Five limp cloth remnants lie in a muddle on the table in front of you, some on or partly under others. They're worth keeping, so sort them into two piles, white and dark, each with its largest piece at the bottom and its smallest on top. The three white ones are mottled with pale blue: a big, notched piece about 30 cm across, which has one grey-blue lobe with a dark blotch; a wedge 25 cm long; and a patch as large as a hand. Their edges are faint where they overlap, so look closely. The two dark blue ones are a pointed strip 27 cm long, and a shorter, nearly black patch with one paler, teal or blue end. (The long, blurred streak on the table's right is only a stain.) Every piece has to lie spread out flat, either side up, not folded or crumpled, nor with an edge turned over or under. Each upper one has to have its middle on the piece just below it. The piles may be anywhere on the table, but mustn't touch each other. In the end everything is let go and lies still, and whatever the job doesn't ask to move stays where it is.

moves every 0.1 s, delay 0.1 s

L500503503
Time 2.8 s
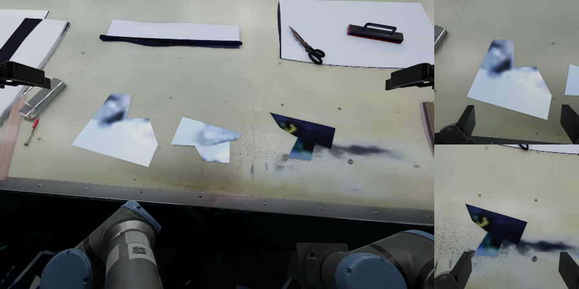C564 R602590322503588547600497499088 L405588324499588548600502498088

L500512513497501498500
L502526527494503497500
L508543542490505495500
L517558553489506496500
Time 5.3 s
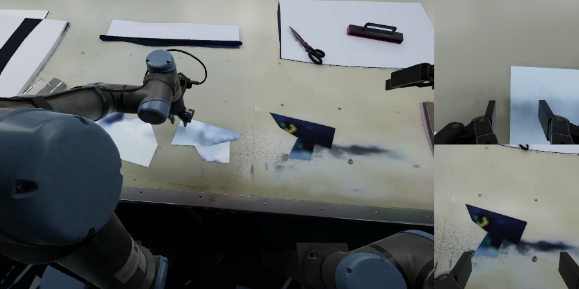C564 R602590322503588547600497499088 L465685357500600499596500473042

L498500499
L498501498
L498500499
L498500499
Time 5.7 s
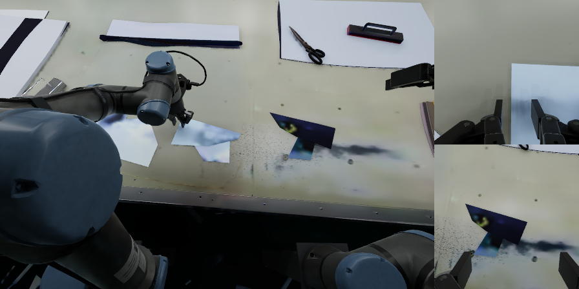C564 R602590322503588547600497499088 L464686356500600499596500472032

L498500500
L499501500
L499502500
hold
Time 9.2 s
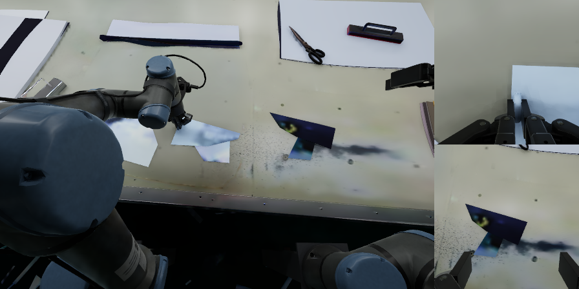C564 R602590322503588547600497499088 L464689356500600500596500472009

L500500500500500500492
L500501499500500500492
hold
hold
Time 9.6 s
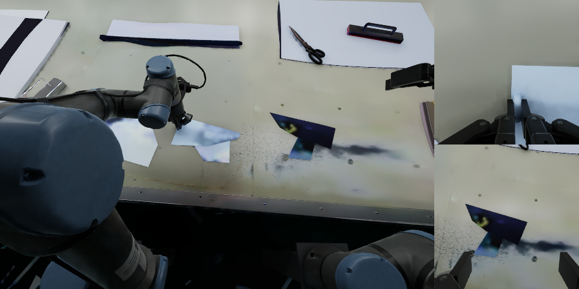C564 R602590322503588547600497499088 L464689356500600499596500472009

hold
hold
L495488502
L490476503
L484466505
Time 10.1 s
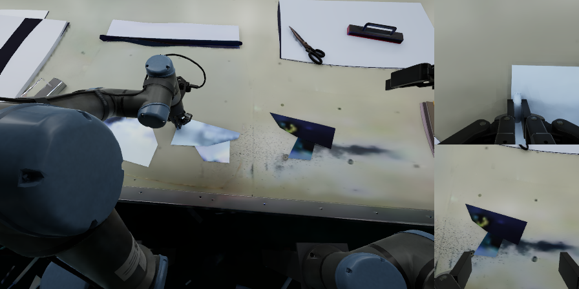C564 R602590322503588547600497499088 L463687356500600499596500472009

L483466505
L481467506
L481467506
L487479504
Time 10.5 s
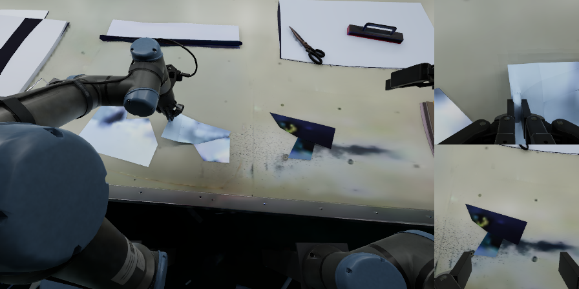C564 R602590322503588547600497499088 L457675358500600499596500472009

L494490502
hold
hold
hold
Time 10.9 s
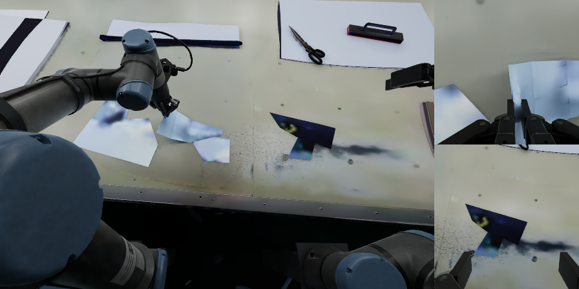C564 R602590322503588547600497499088 L454671359500600499596500472009

L492501502
L469506508
L436512514
L405520515500501500492
L384523510
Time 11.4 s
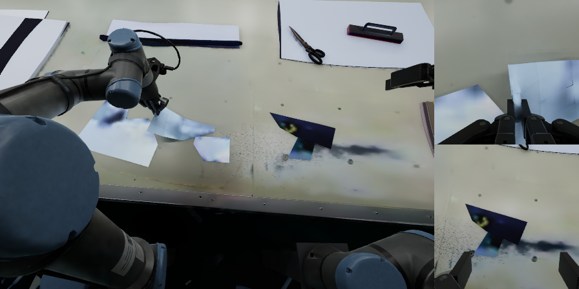C564 R602590322503588547600497499088 L440673363500600500596500472009

L376525501500502500492
L377524491
L389523483500502500492
L411518481
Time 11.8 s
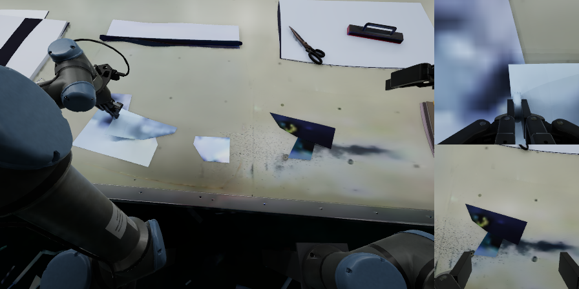C564 R602590322503588547600497499088 L396681363500600500595500470009

L443513485
L475507492
L495503497
L501502499
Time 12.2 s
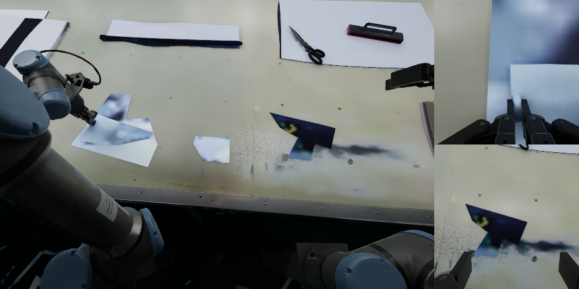C564 R602590322503588547600497499088 L377685359499600500595501469009

hold
hold
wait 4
L500500500500501500515
L500500500500501500515
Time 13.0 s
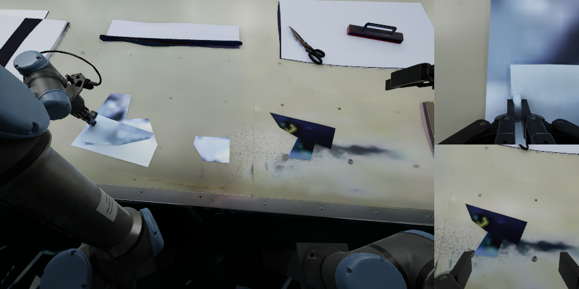C564 R602590322503588547600497499088 L377686359500600500595500469009

L500500500500500500515
L500500500500500500506
hold
hold
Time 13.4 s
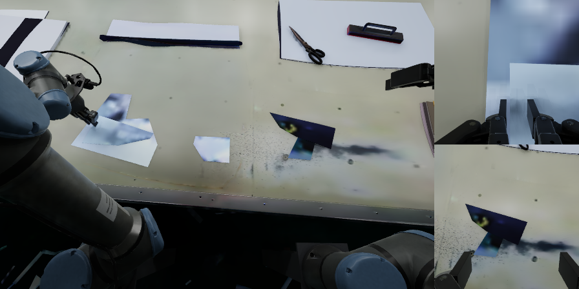C564 R602590322503588547600497499088 L377686359500600500595500469023

hold
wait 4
L500487500
L500475500
L508462493500500500509
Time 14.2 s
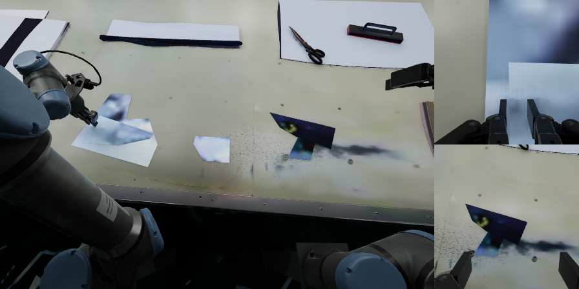C564 R602590322503588547600497499088 L377684358500600500595500469023

L516459485500500500509
L523458478501500500509
L524459478
L524459478
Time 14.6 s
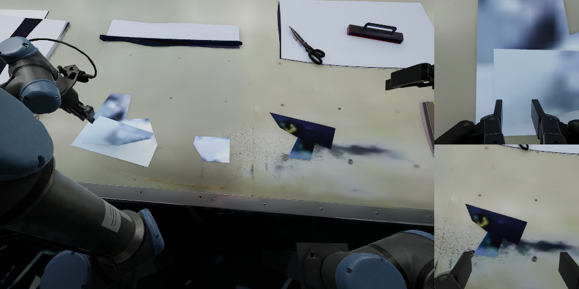C564 R602590322503588547600497499088 L382670353500600500595500469032

L524459478
L523459477
L523459477
L515473486
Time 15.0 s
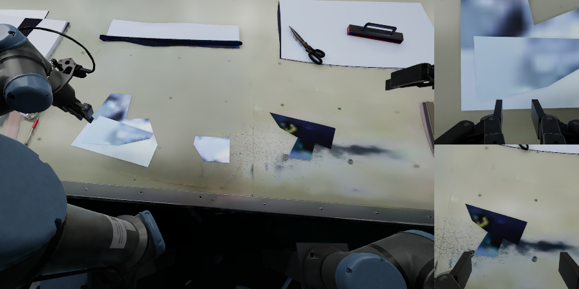C564 R602590322503588547600497499088 L391655345500600500595500469032

L507488494
hold
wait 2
L505501503
L519507510500499500500
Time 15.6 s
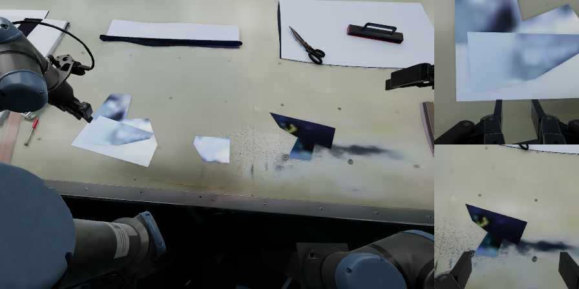C564 R602590322503588547600497499088 L394651342500600500595500469032

L541517518500498500500
L564526524499497500500
L585534524499496500500
L600539520499496500500
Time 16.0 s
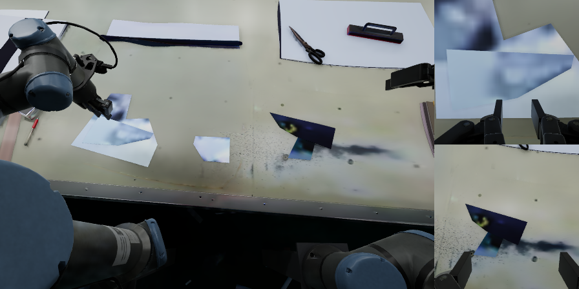C564 R602590322503588547600497499088 L410657349500600500596500471032

L610542512500496500500
L615545501500496500500
L613544489500496500500
L604541481500496500500
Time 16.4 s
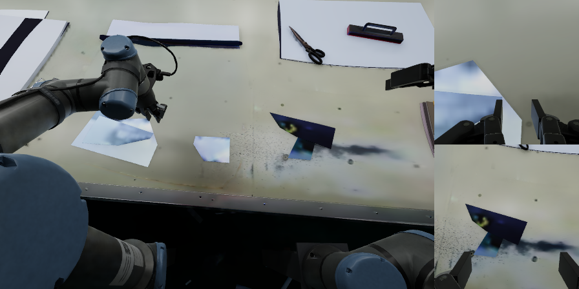C564 R602590322503588547600497499088 L449672352500600500597500476032

L589535475
L568528476500498500500
L542518482
L518509492
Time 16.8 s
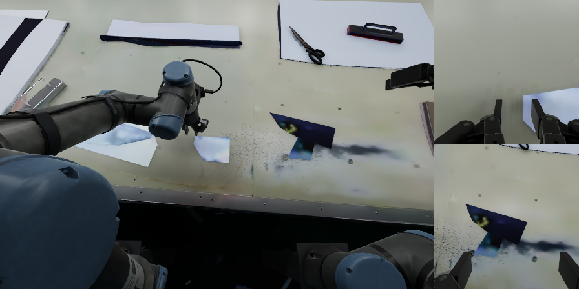C564 R602590322503588547600497499088 L480684344500600500598500479032

L504503497
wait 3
L499501499
L498501498499499500500
L498501498
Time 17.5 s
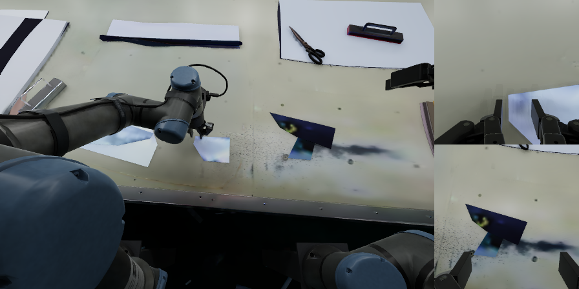C564 R602590322503588547600497499088 L482685343500600500598500480032

L497501498
L498500499
L498500499
L498500499
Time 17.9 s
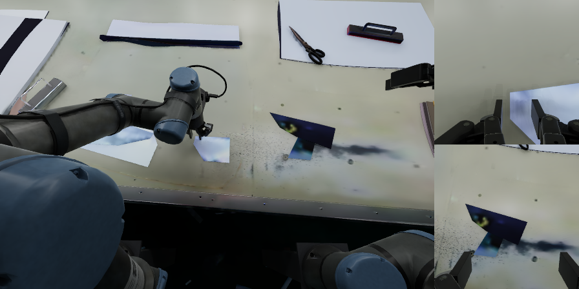C564 R602590322503588547600497499088 L482686342500600499598500480032

L498500498
L497500498
L498500499500499500500
L498500499
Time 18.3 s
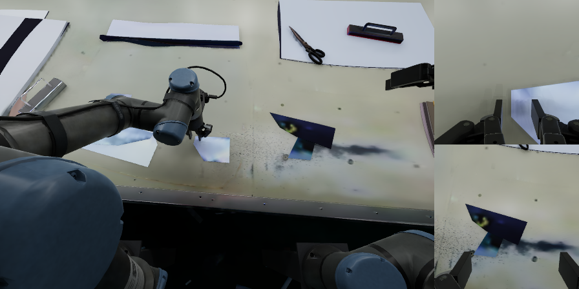C564 R602590322503588547600497499088 L481686341500600499598500480032

L498500499
L498501499
L498501500
L499502501
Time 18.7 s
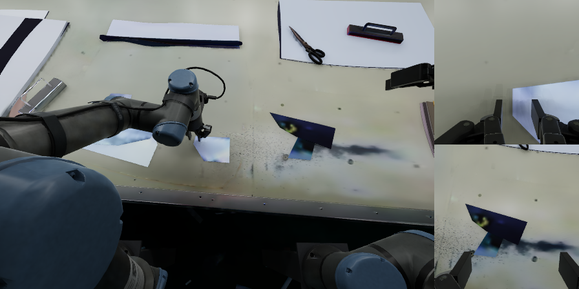C564 R602590322503588547600497499088 L481686341500600499598500481032

L499502500
L499503500
L499503500
L499503501
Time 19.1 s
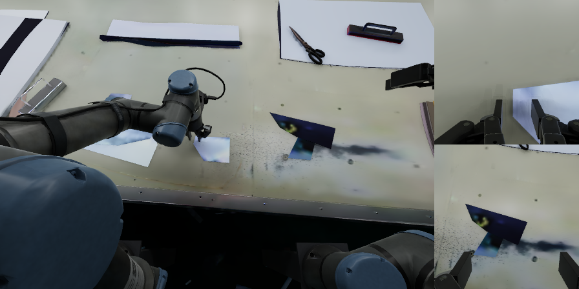C564 R602590322503588547600497499088 L481687341500600499598500481032

L499503500
L499503500
L500503500
L500503500
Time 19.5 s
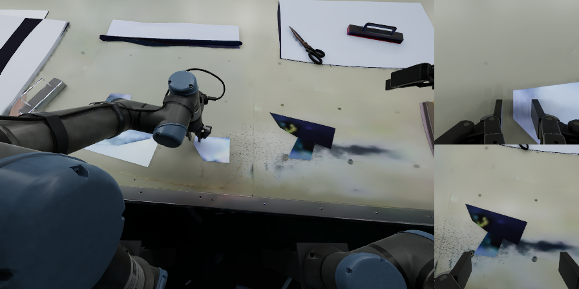C564 R602590322503588547600497499088 L480688341500600499598500481032

L500502500
L499502500
L499502500
L499503500
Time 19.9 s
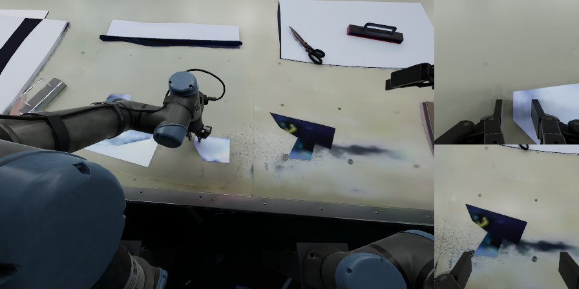C564 R602590322503588547600497499088 L480688341500600499598500481032

L500503500
L500503500
L500502500
L499502500
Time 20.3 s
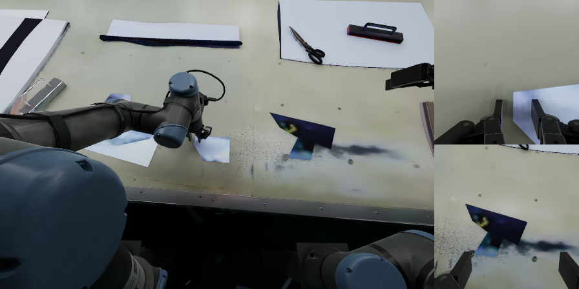C564 R602590322503588547600497499088 L480689341500600499598500481032

L499502500
L499502500
L500502500
L500503500
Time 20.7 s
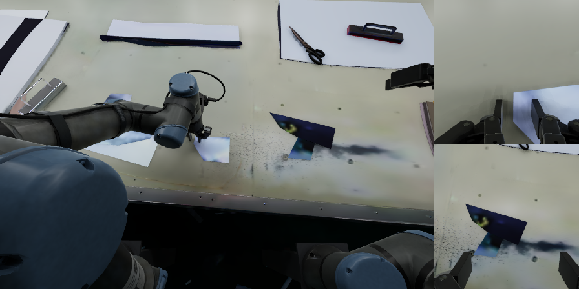C564 R602590322503588547600497499088 L480690341500600499598500481032

L500503500
L500500500
L500500500
L500499500
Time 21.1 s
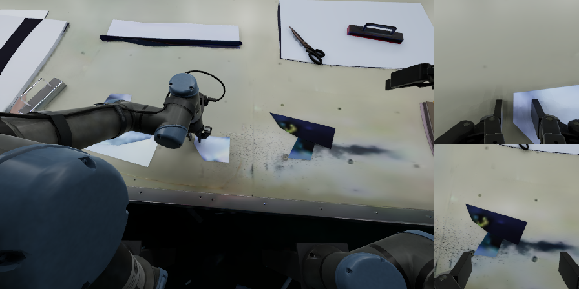C564 R602590322503588547600497499088 L481690341500600500598500481032

L500498500
hold
L500499500500500500468
L500499501501500500468
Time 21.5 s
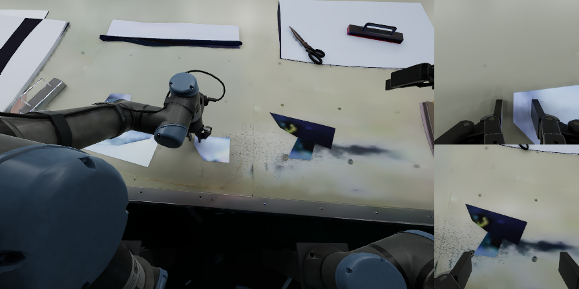C564 R602590322503588547600497499088 L481690341500600499598500481032

L500499501501500500468
L500499500500500500484
L500499499500500500492
L500499500500500500492
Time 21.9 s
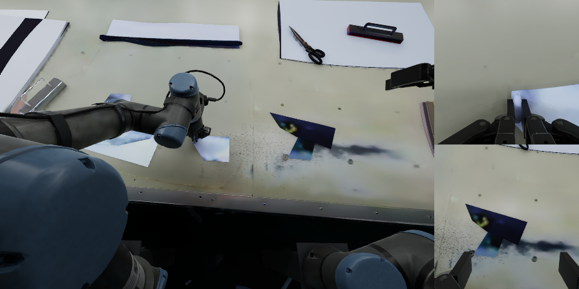C564 R602590322503588547600497499088 L480690341500600500598500481009

L500500501500500500492
L500500500
hold
hold
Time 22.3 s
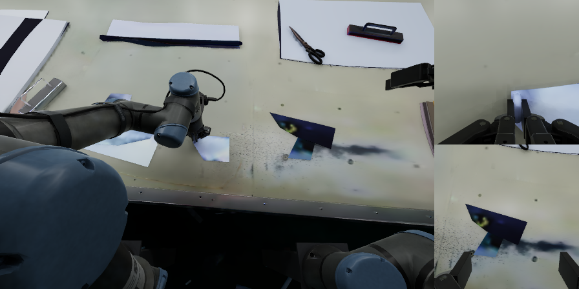C564 R602590322503588547600497499088 L480689341500600499598500481009

hold
L492486501
L483471502
L473458505
L470457506
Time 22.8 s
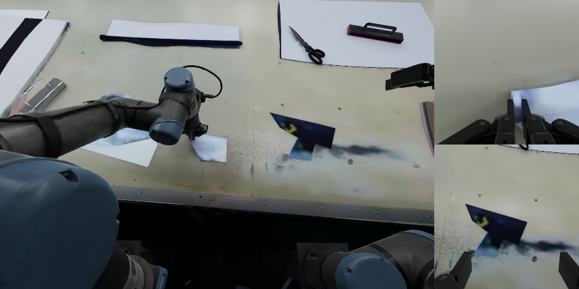C564 R602590322503588547600497499088 L477683341500600499598500481009

L480472504
L491487502
hold
hold
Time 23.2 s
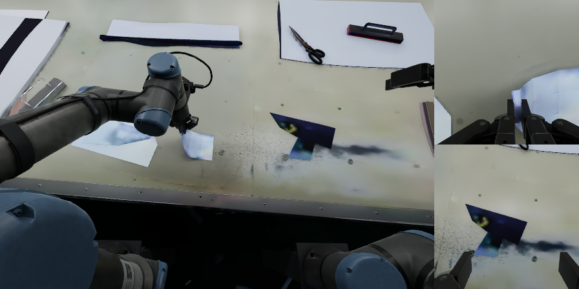C564 R602590322503588547600497499088 L471675342500600499598500481009

hold
L493501504501498500492
L473503511501493500492
L444507520500486500492
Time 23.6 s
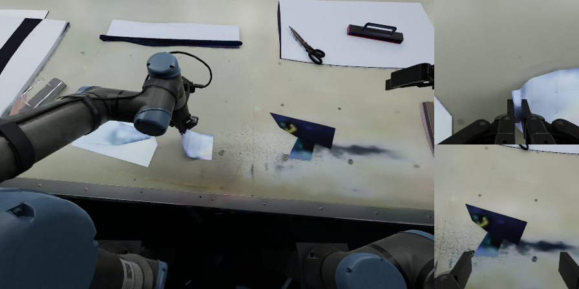C564 R602590322503588547600497499088 L469675343500600500598500483009

L415511524499480500492
L394514522500475500492
L378515515500471500492
L371516504500469500492
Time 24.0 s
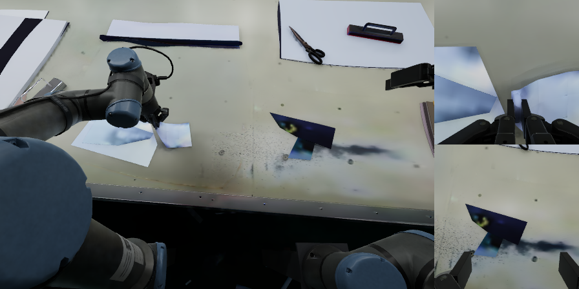C564 R602590322503588547600497499088 L439678352500600500600500508009

L373516492499470500492
L383515482500472500492
L400513476500476500492
L423510476500480500492
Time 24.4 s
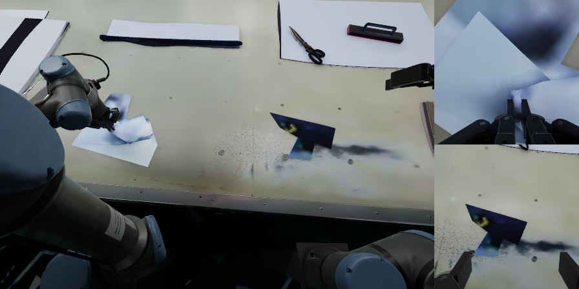C564 R602590322503588547600497499088 L394683350500600500590500543009

L452507482500488499492
L479504491500494499492
L495502497
hold
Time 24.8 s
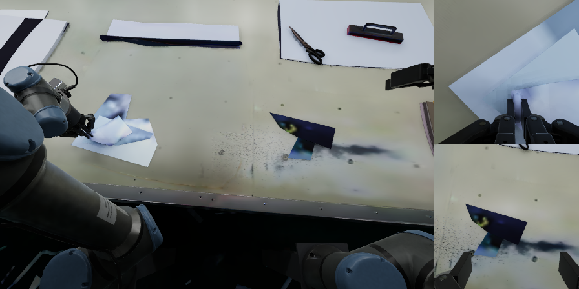C564 R602590322503588547600497499088 L377685344500600500583500556009

hold
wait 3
L501501499500500500515
L500501499500500500515
L500500500500500500515
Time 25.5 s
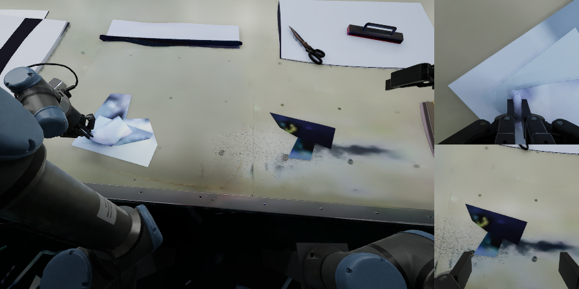C564 R602590322503588547600497499088 L378685344500600500583500556009

L499500501500500500506
L500500501
hold
hold
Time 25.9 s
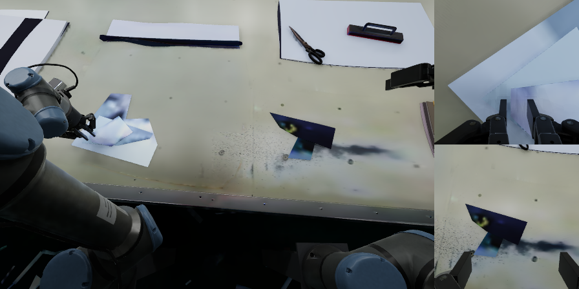C564 R602590322503588547600497499088 L378686344500600500583500556023

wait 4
L500487500
L500474500
L508457499500500500540
L515451499500500500540
L521445498500500501540
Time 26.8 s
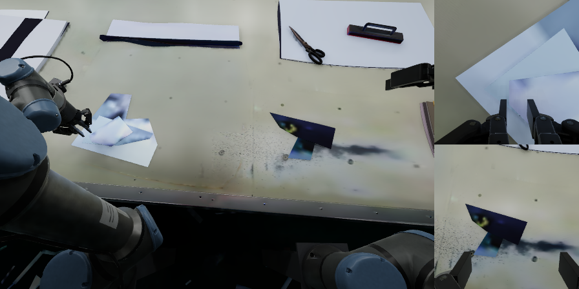C564 R602590322503588547600497499088 L379676344501600500583500556029

L521445498500500501540
L522445498500500500539
L521446498500500500527
L521446498500500500514
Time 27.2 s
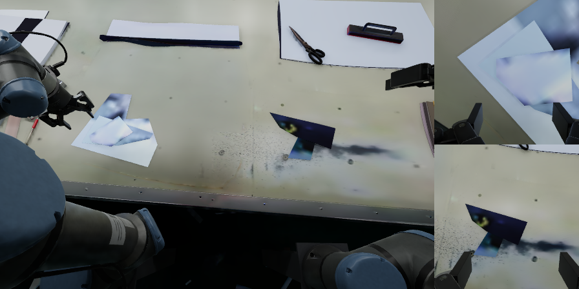C564 R602590322503588547600497499088 L387656343500600500583500556080

L521445498
L522445498
L522445498
L521446497
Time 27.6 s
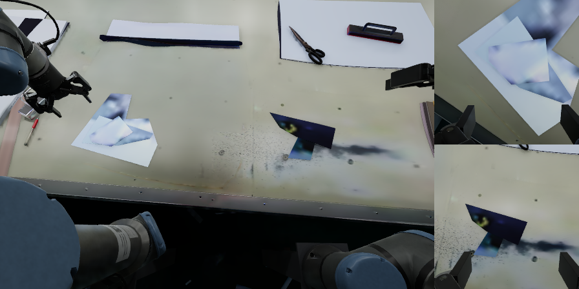C564 R602590322503588547600497499088 L394636343500600500583500556088

L521446498
L513465498
L506485499
hold
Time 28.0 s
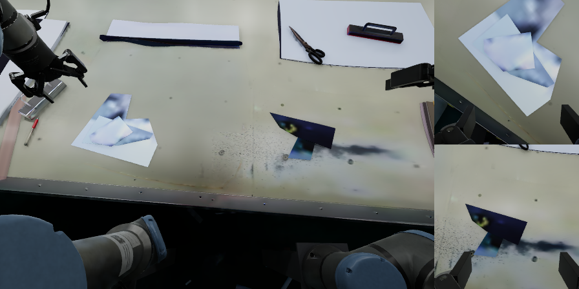C564 R602590322503588547600497499088 L401620342500600500583500556088

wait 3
R498507504499501500500
R494525516496503501500
R489553530492506503500
R486582540487508504500
R486606540484511505500
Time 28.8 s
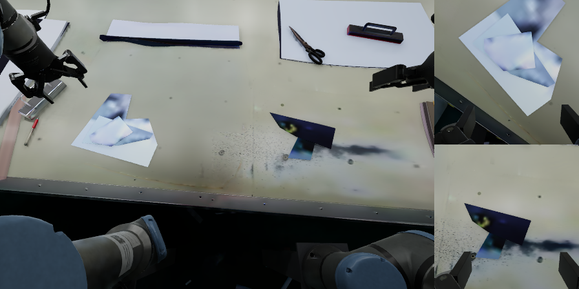C564 R599602329503591541600499495088 L401621342500600500583500556088

R489624533482513505500
R493633520481515505500
R497633504481515504500
R501623490482514503500
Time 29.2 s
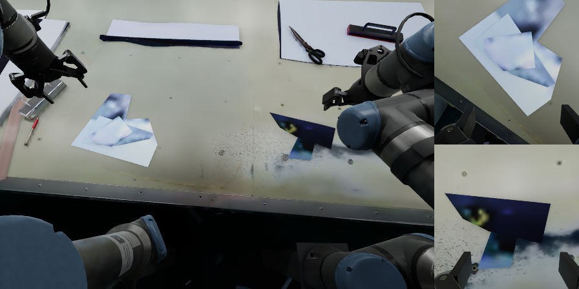C564 R596646339502598520598502478088 L401621342500600500583500556088

R503605481485512503500
R504581479488510502500
R503550484493507501500
R501522492496503500500
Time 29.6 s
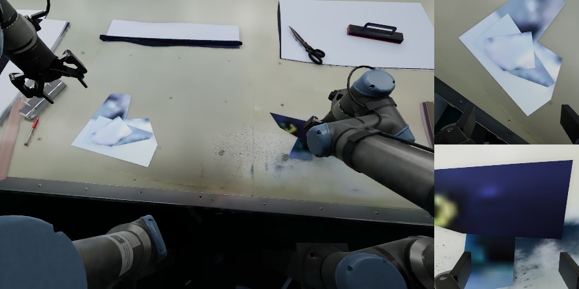C564 R596681334500600502593500464088 L401621342500600500583500556088

R500506497
R500501499
hold
hold
